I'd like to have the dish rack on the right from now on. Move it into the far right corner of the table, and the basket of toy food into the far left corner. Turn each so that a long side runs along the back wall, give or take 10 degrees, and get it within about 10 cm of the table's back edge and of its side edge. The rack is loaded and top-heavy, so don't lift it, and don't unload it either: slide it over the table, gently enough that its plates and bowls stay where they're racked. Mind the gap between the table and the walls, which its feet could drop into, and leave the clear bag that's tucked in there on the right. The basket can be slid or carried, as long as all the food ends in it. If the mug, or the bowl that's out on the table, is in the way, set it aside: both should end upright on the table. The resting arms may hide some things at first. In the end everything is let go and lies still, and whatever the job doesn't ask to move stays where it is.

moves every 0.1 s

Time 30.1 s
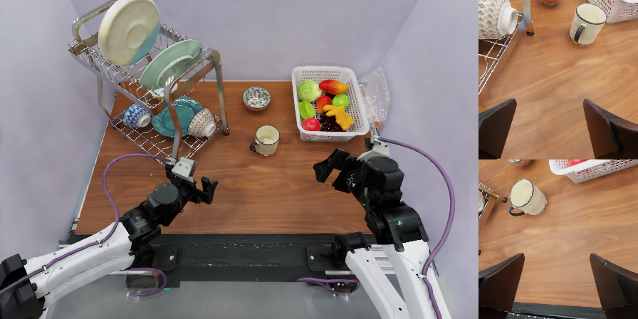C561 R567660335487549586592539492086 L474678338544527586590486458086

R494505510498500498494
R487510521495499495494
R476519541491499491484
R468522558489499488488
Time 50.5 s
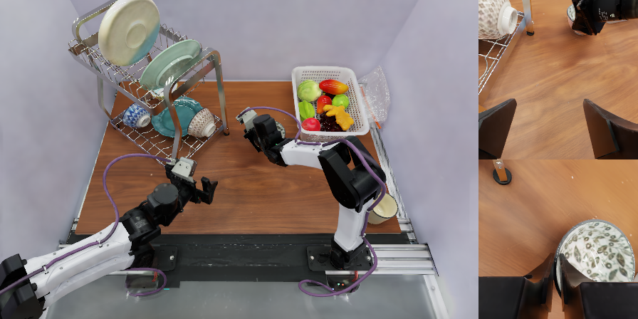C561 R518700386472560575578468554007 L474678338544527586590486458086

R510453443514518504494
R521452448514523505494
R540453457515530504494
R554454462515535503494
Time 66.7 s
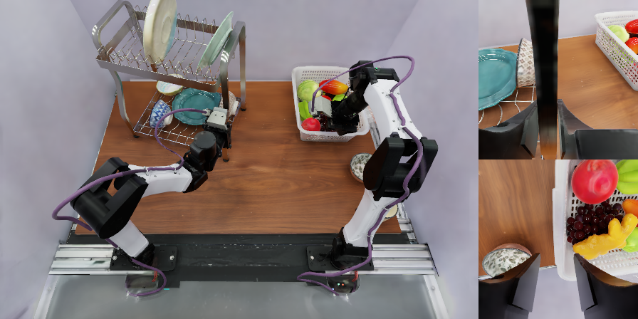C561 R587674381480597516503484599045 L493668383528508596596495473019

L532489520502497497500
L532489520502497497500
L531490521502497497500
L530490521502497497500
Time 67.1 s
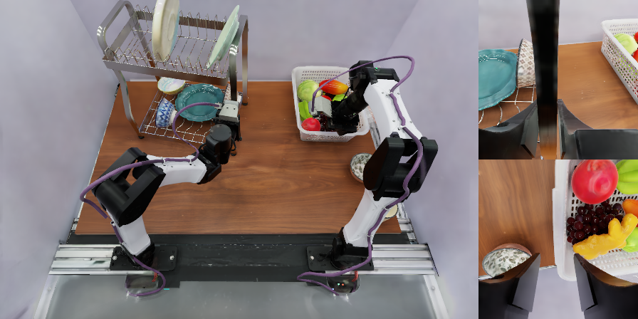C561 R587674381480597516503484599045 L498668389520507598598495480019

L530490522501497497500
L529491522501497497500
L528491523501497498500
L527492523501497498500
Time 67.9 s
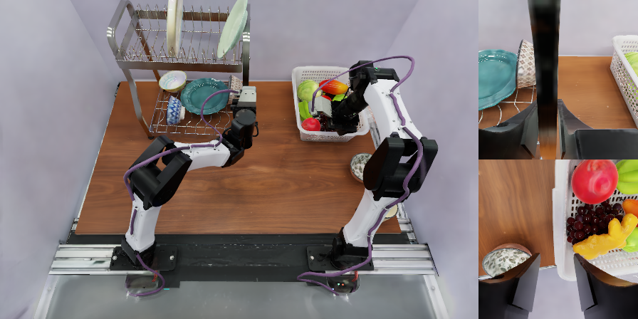C561 R587674381480597516503484599045 L508668404505506600600494496019

L518493508500502498500
L518493508
L517493508500503498500
L516494506500503498500
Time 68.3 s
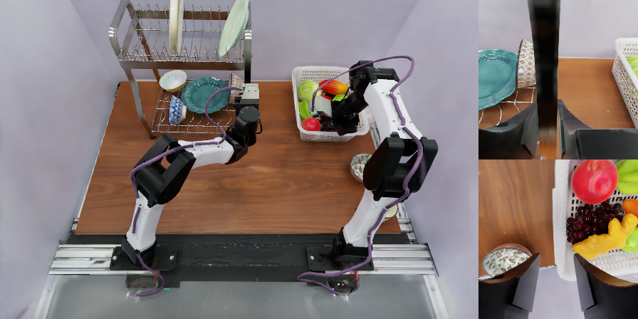C561 R587674381480597516503484599045 L509668406502507600600494498019

L512495504500502499500
L510497501500502500500
L506499499499501501500
L506499499
L505499499
L505499500
L505499499
L506499499
L506499499
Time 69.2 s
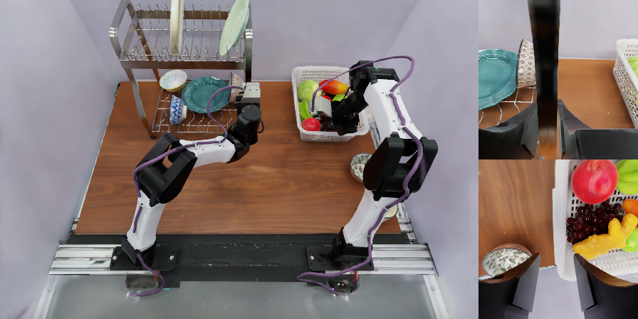C561 R587674381480597516503484599045 L510668407501507600600495500019

L505499500
L504499500
L504499500
L504499500
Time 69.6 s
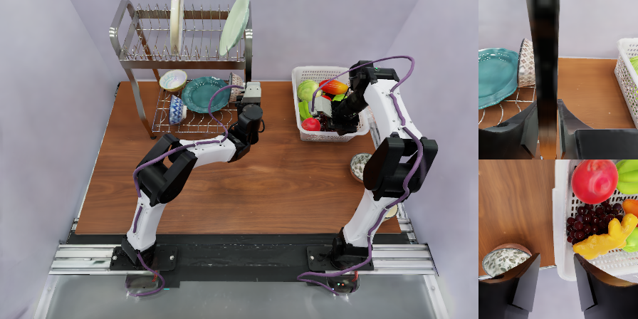C561 R587674381480597516503484599045 L510668407500508600600495501019

L504499500
R498513503 L502499500
R497524505 L500500500500500500500
R496526505
R496528506
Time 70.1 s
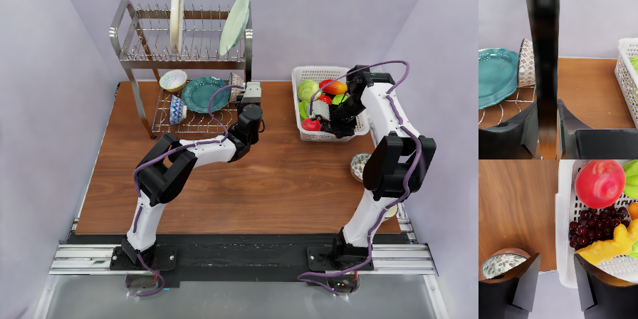C561 R586678381480597515503485599045 L510668407500508600600495501019

R496525509
R497526509
R497525508
R498521507
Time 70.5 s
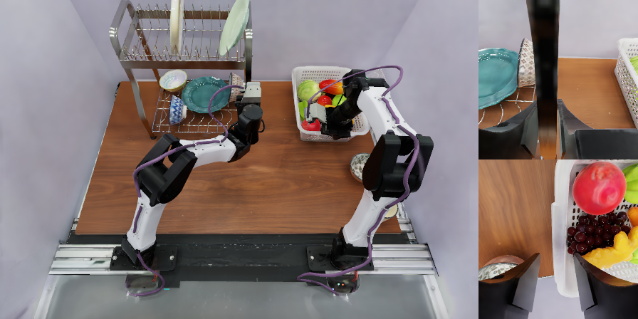C561 R585682382480596517503483599045 L510668407500508600600495501019

R498521506
R498522504
R498524503
R498524502
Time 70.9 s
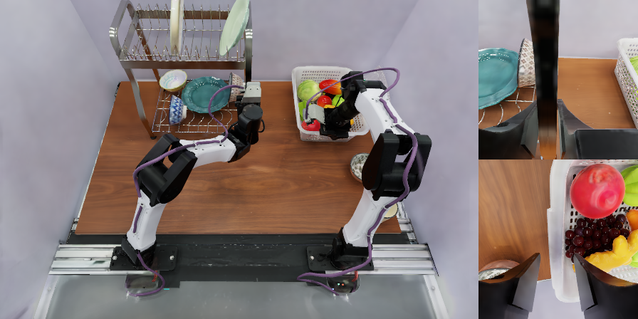C561 R585685383480596518503482598045 L510668407500508600600495501019

R498524503
R499521502
R499518502497500500460 L500500500500500500525
R499516500497500500460 L500500500501500500525
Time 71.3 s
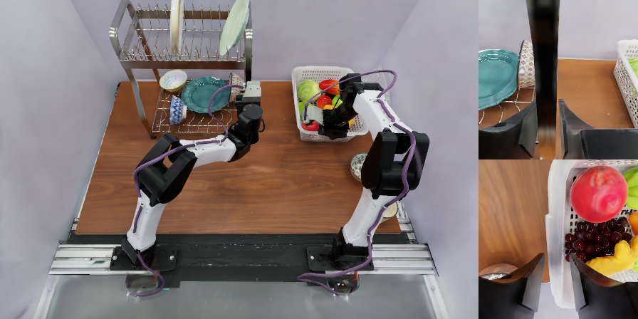C561 R584687384480596518503482598024 L510666408500506600600493501032

R500514500497500500467 L499502500500500500521
R499514498497500500486 L496515497497500504500
R499514498497500500486 L495521496495500506500
R499514498497500500486 L496521495494500506500
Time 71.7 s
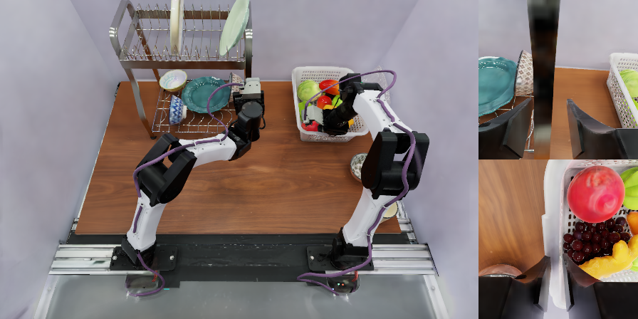C561 R584687385480596519503482598015 L511663408500503600600490500043

R500514498497500500490 L496521496495500505500
R499513498497500500490 L496518496495500505500
R500513498497500500490 L497513498496500503500
R500513498497500500490 L499507499498500502500
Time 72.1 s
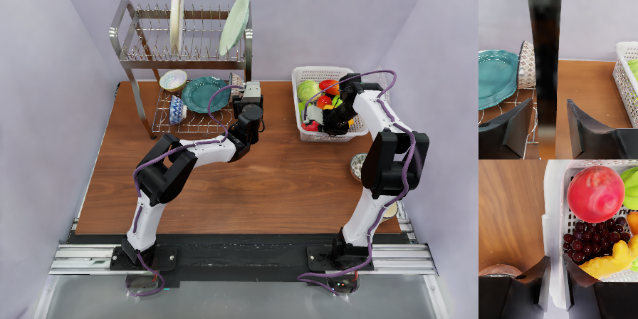C561 R584687385480596519503482598015 L510667407500506600600494501043

R499513498497500500490 L500502500
R499513498497500500490
R499513498497500500490
R500513498497500500490
R499513498497500500490
R490507493496500501490 L501498488
R480501488495501502490 L500496476
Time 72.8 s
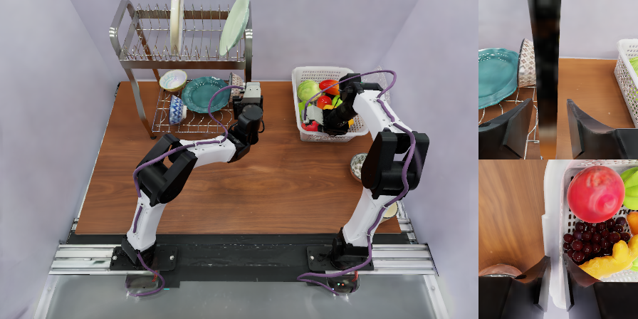C561 R584687385480596519503482598015 L509670406500508600600496501043

R467502482495505502490 L498491455
R454502476495509502490 L497476438503500497500
R442502467495513503490 L475463449506499495500
R433502459494516504490 L452460468508498493500
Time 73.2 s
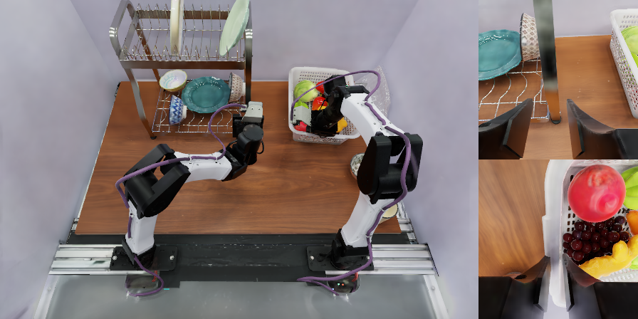C561 R573687382484596522511480597015 L508672389504512599600501496043

R433502452494518504490 L427468491508496493500
R437502450494519504490 L413478505507496494500
R445502447493521503490 L413483509506499495500
R451503445493522503490 L419483507506502496500
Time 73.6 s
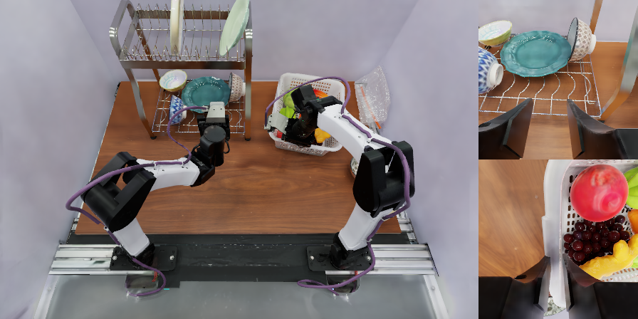C561 R554687372486596524524479595015 L478670388495511599600499505043

R456502444493522503490 L425481506507505496500
R460502442493522503490 L428481505508506497500
R462502442493522503490 L429483505508507498505
R463502443493522503490 L429485505508508499505
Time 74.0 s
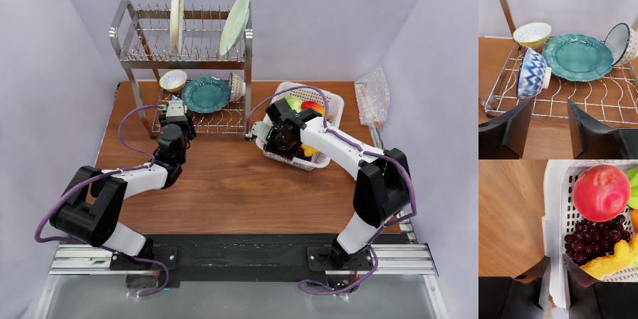C561 R540687360490596527538479590015 L449670389492511599600497508045

R462502445494523503490 L430485506508509500500
R461501447494523503490 L432485507508509500500
R459501451494525503490 L442484507508510501500
R458501456494526503490 L452484506508511501500
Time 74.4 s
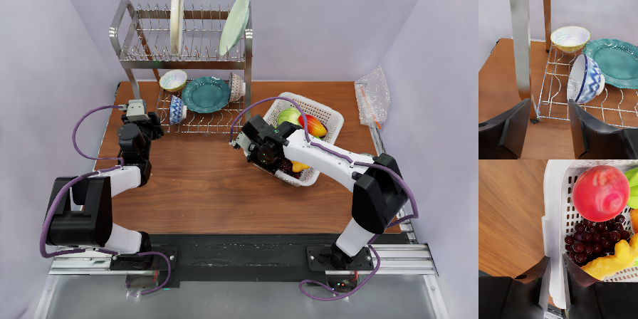C561 R527687348494596529551478583015 L422670390491510599599495510047

R455500464494529503490 L467486505507511502500
R453500471494530503490 L477488506506510502500
R454499477495532504490 L492488507506509502500
R455499481496532505490 L501485508507508502500
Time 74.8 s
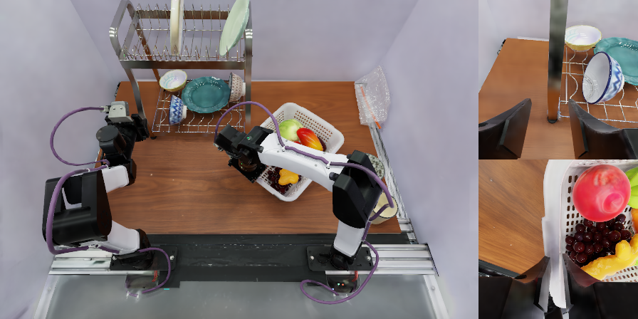C561 R514687341501596528568478570015 L413672390495510599600494505047

R459499486496532505490 L505481508508506503500
R462499489497532505490 L503480508508504503500
R466499493497532505490 L501481507507502503500
R470498495498532505490 L500482507507502503500
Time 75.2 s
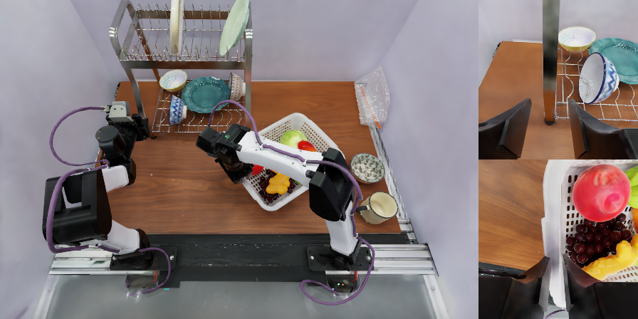C561 R505687340508596527582478553015 L414671390499509600600494502047

R475498497499532505490 L499484507506501502500
R479498498499532504490 L499486506505501502500
R484498499499532504490 L498492503
R488498500499532503490 L499497501
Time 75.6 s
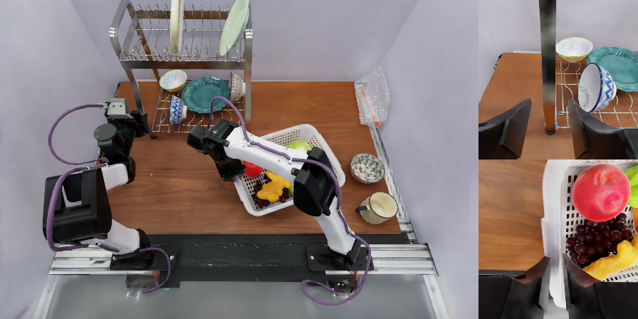C561 R499687340515596524593478530015 L414667392500503600600496500047

R492498500499530503490
R495498501500528503490 L500502500
R497498501500524503490 L500502500
R498498501500521503490 L500502500
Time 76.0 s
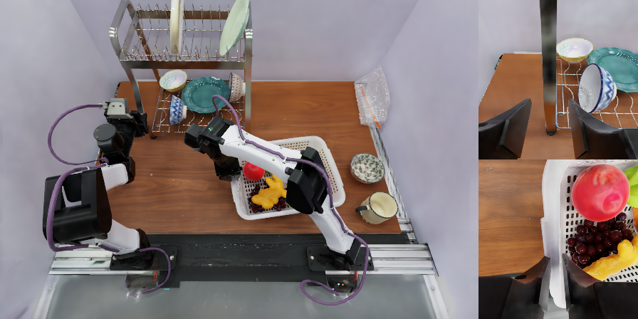C561 R498687340520596522597477512015 L414667392500502600600496500047

R497498502500516503490 L500502500
R497498502500512504490 L500502500
R497498503500510504490 L500503500
R497498503500508504490 L500503499
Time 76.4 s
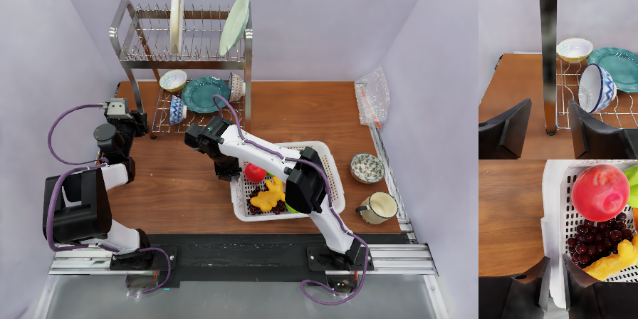C561 R498687340521596521597477506015 L414667392500502600600496500047

R497498503500508504490 L500503499
R497498503500507503490 L500502499
R497498502500505503490 L499502499
R496498502500503503490 L500502499
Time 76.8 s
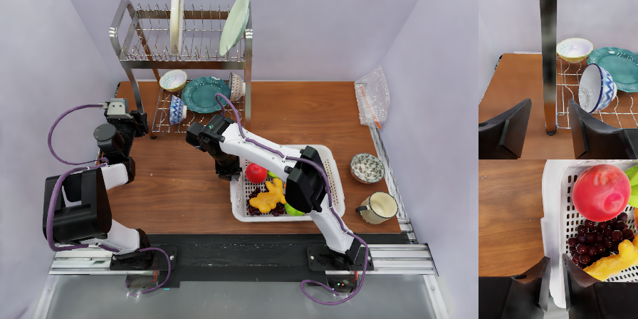C561 R498687340521596519598479501015 L414667392500502600600496500047

R496499501 L500502499
R496498501 L500502499
R496499501 L500502499
R496499501
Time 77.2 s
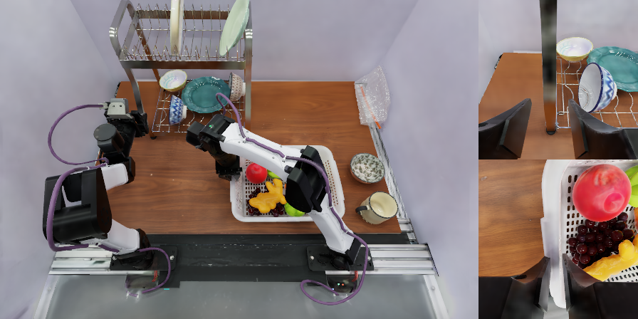C561 R498687340521596519598479500015 L414667392500503600600496500047

R496499501
R497499501
R497498501
R497499501
R497499501
R497499501
R497499501
R497499501
R497499501
R497499501
R497499501
R497499501
R498499501
R498499501501500501525
R498499501501500501525
R498499501501500501524
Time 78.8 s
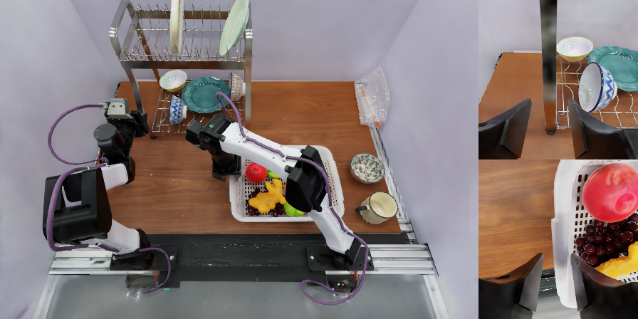C561 R495688340515597518599485498038 L414667392500503600600496500047

R508498500501498496500
R511497500501498494500
R511497500501498494500
R511497500501498494500
R509486499505498494500
R508475498508497495500
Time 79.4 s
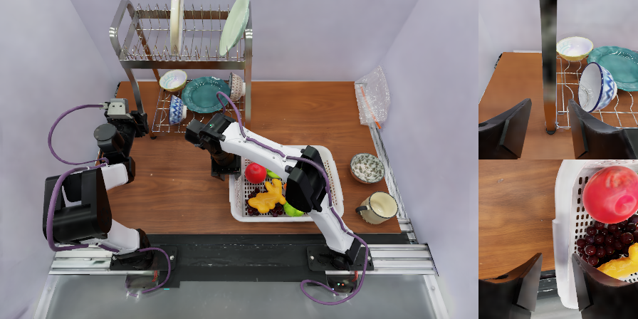C561 R494687341515597520599485498040 L414667392500503600600496500047

R506456497515497495500
R505441494520496495500
R511444511529496497500
R520453530537496498500
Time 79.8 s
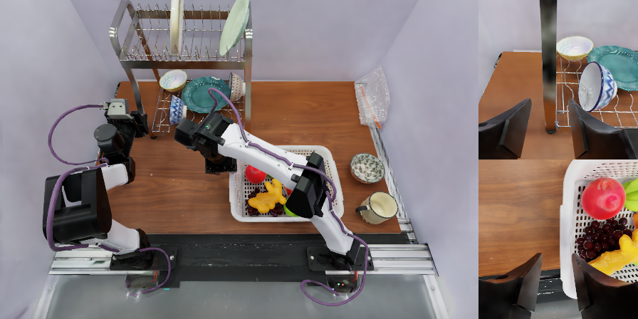C561 R491676341513593535599486500040 L414667392500503600600496500047

R532472553542498498500
R530485571546498500500
R523492583549497502500
R518492588552497503500
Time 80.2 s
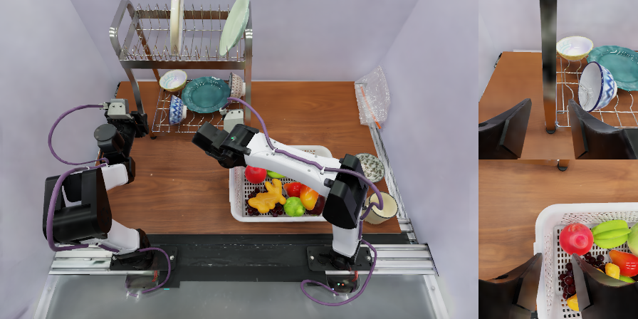C561 R503673355511571569599486499040 L414667392500503600600496500047

R514486589554496505506
R511478589556496506506
R512475584554496507506
R516473581553497507500
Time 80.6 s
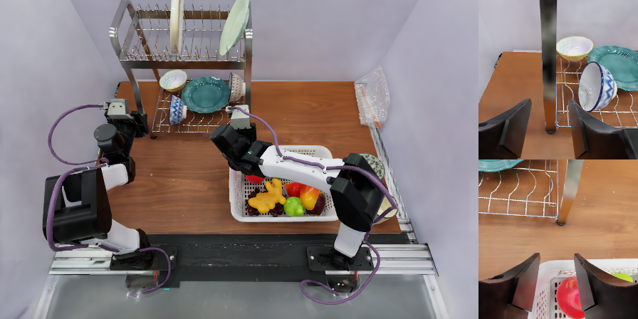C561 R505675373504544590599490501046 L414667392500503600600496500047

R519472571549498506500
R519472562545499506500
R516479547536500503500
R513488531526500501500
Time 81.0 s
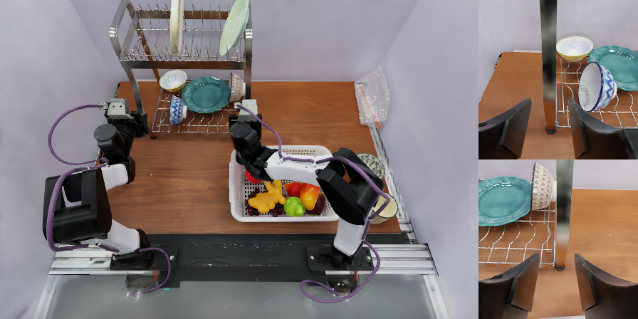C561 R508670388502514599600495499046 L414667392500503600600496500047

R509492517517499500500
R502491506510498500500
R499494502505498500500
R500504501502498498500
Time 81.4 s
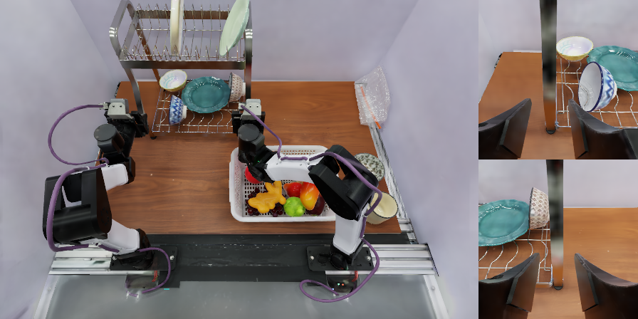C561 R509666391503503600600498497046 L414667392500503600600496500047

R501509500500498497500
R501510500499499497500
R501511500498499497500
R501509501
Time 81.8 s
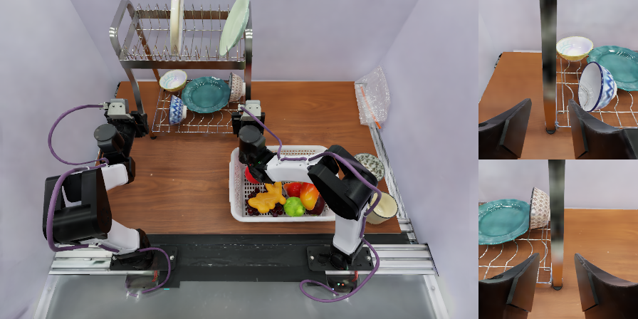C561 R509667391501502600600497499046 L414667392500503600600496500047

R501507501
R501505501
R501503501
hold
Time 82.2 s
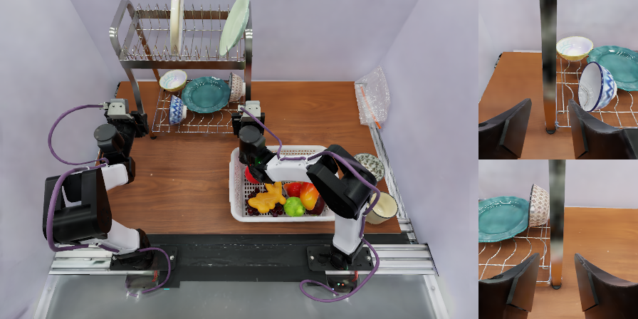C561 R510668391501503600600496499046 L414667392500503600600496500047

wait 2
R500501513 L499500514
R500501524 L499500525
R499500530 L499500533
R497493530 L498499535
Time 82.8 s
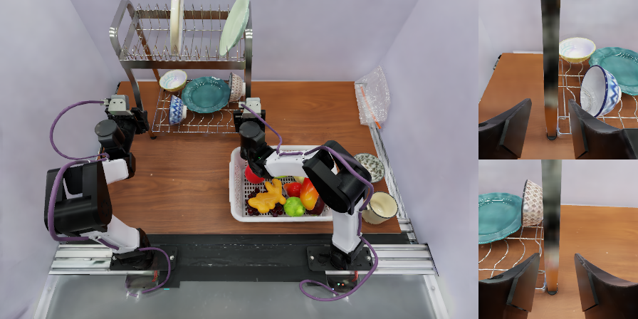C561 R512672397503505600600493498046 L414668397500504600600496500047

R494488524502499502500 L500498530
R492487520503498502500 L500497526
R492488517503499502500 L500498523
R494490515 L500500520
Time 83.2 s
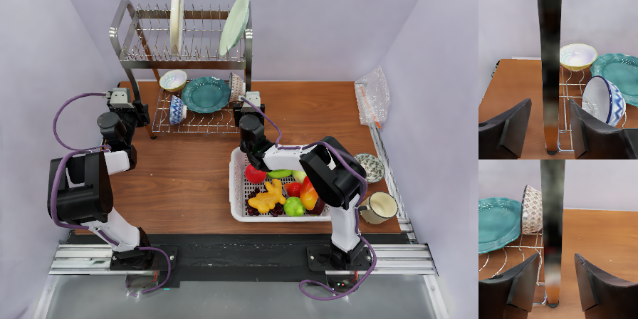C561 R511672402502505600600494498046 L414667403500503600600496500047

R495489513 L500502518
R496488512 L500503517
R496487513 L500502517
R496487513 L501502517
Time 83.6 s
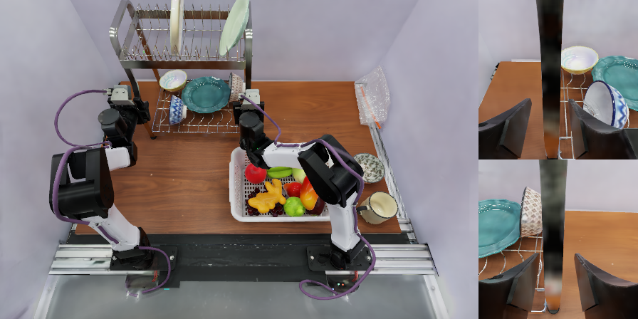C561 R511672405502505600600494498046 L413667406500502600600496500047

R496488511 L501503515
R496488507502499501494 L501503512499500500494
R496488505502499501494 L501504509498500500494
R495488504502499501488 L500503508498500500488
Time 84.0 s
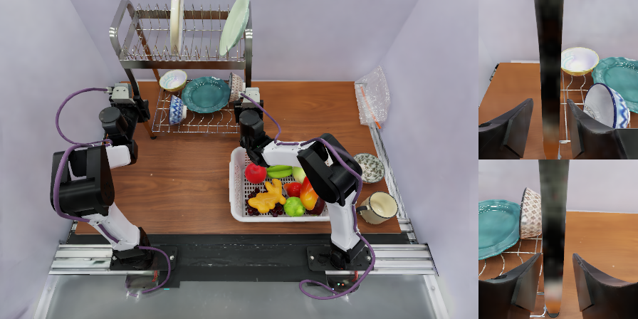C561 R511672406501505600600494499040 L413667407500503600600496500041

R496487504502500502488 L500503508499500500488
R496487504502500502488 L500501508499500500488
R497487504502500502488 L500501507499500500488
R498492502502500501488 L501502504499500500488
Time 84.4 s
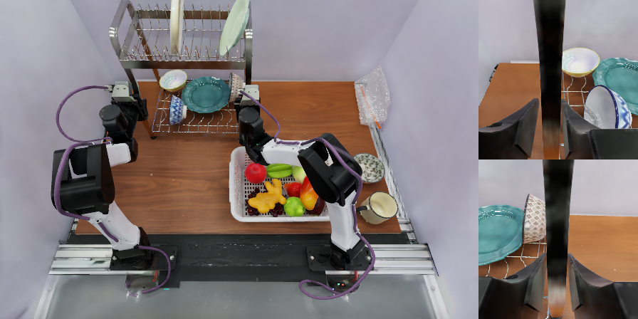C561 R510669407501504600600495499024 L414667409500503600600496500025

R500497500501500500488 L501502502499500500488
R500499500500500500489 L499502501500499500488
R499499499500500500490 L497502500500499500490
R499499499500500500494 L497502500500499500494
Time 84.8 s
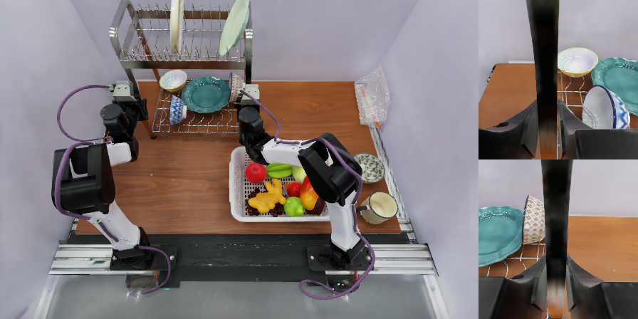C561 R510669408502504600600495499019 L414667409501503600600496499019

R499499499500500500494 L497502500500499500494
R499499499500500500494 L497502500500499500494
R499499499500500500504 L497502500500499500504
L498502500
L499502500
L499502500
L498502500
L498502500
L498502500
R507500501500503499500 L505500501500502499500
R513501501499506498500 L512499501500505499500
R518502501499508498500 L517498501500507499500
R522503501498510497500 L522498502501509499500
R527504501498511496500 L525498501501509499500
R531504501498512496500 L529497501501510498500
R537505501498512496500 L535497501501511498500
R543505501498513496500 L541497501501512498500
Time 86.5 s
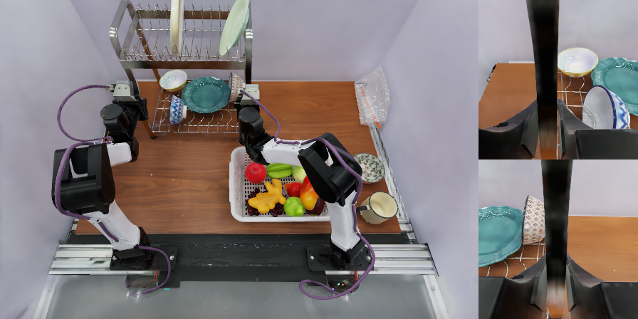C561 R510669408502504600600495498019 L414667409501503600600496500019

R552506501498513495500 L550497500501512498500
R560506500497513495500 L558496499501513498500
R566506499497512496500 L564496497501513498500
R568506498497511496500 L566496495501512498500
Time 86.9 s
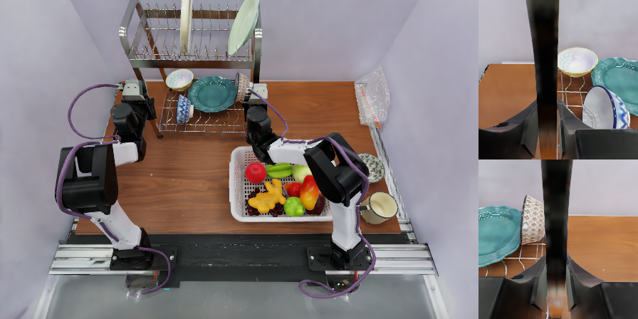C561 R518669408504504600600494496019 L423667410501503600600496499019

R566506497498510497500 L565496494501512498500
R563506497498509497500 L562496492501511498500
R560505496498508497500 L559495491502510498500
R559505496498508497500 L558495491502509498500
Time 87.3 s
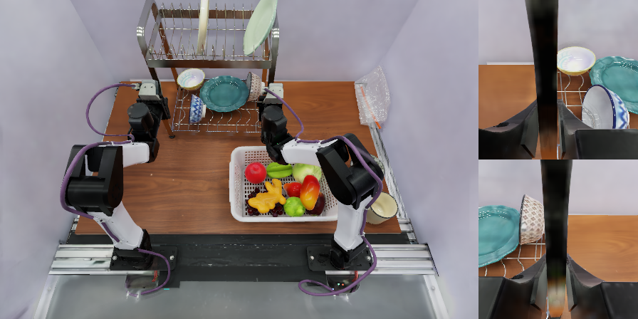C561 R530669408506505600600494494019 L434667410503503600600496497019

R559505495498507498500 L558495490502509498500
R558505495498507498500 L558494490502509498500
R558505495499507498500 L557494491502509498500
R557504495499507498500 L557494492502509497500
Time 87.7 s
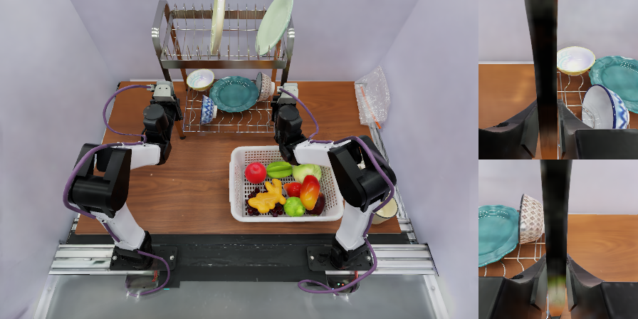C561 R541669408506505600600494495019 L445667409502503600600497498019

R557504494499507498500 L557493493502509497500
R558504494499507498500 L558493494502510497500
R559504494499507499500 L559493495502510497500
R558504493499507499500 L559493495502510497500
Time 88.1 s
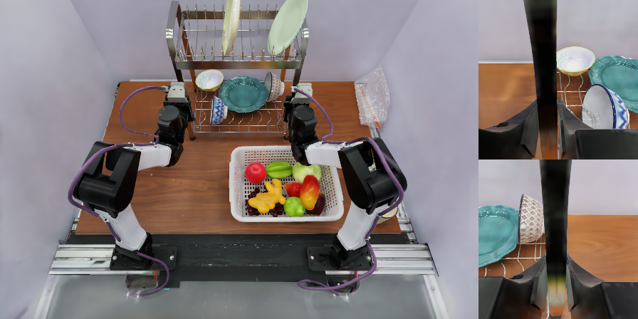C561 R551669409505505600600494495019 L455667408502503600600497498019

R558504493499507499500 L558493495502510497500
R557504492499508499500 L558493495502510497500
R556503492499507499500 L557493495502510496500
R556503492499508499500 L557493495502510496500
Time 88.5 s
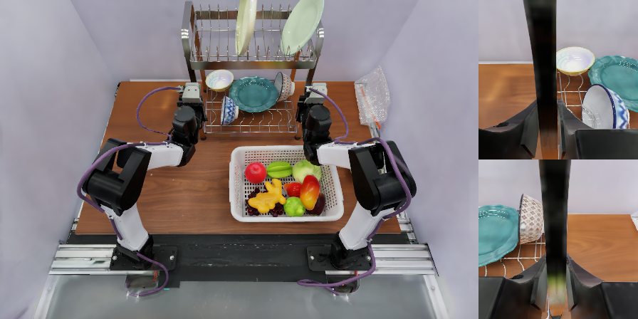C561 R562669409505506600600495495019 L466667408502502600600497498019

R556503492499507499500 L558493494502510496500
R556503492500507499500 L558493494501510496500
R556502491500507499500 L558492494501510496500
R556502490500507499500 L558493494501510496500
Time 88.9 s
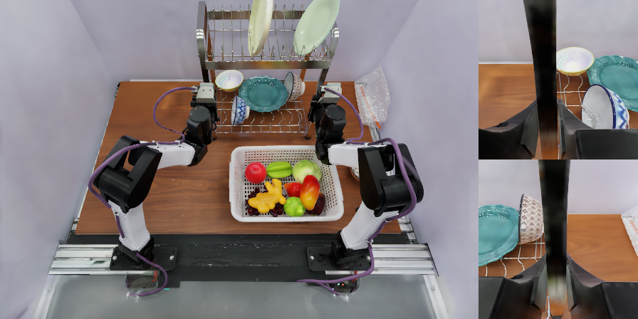C561 R573670409505506600600495496019 L477667408502502600600497498019

R556502490500507499500 L558493493501510496500
R555501490500507499500 L557493493502509496500
R554501490500507499500 L557493493502509496500
R554501490500507499500 L556493493501509496500
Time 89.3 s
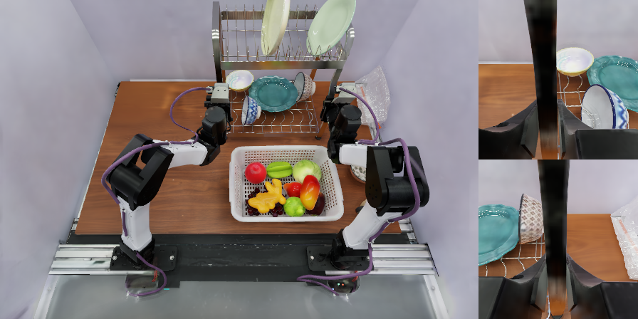C561 R583670409505506600600496496019 L488667408502502600600497498019

R554500490500507499500 L556493493501510497500
R554500490501507500500 L556493492501510497500
R553500490501507499500 L556493492501509497500
R553499491501507499500 L555493492501509496500
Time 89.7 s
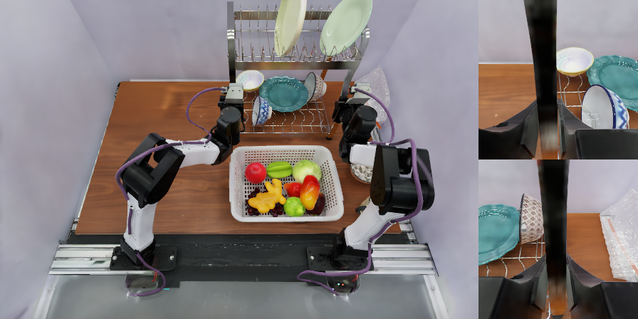C561 R594670408505506600600496495019 L498667408503502600600497497019

R553499491501507499500 L555493492501509496500
R552498493501507499500 L555493492501509496500
R552498494501506499500 L554494492501509497500
R552498496502506499500 L554494491501509497500
